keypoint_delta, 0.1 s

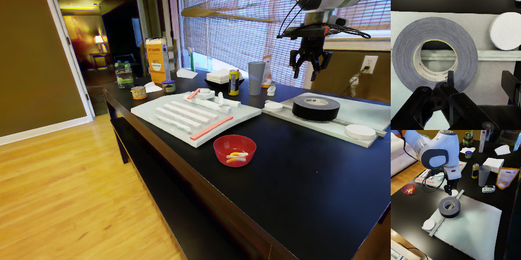R 416 179 750, -4 100 0, -57 -2 82, 62. Camera 337, -3 46 89, 100 6 0

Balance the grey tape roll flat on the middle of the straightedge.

R500501495509498496506501505
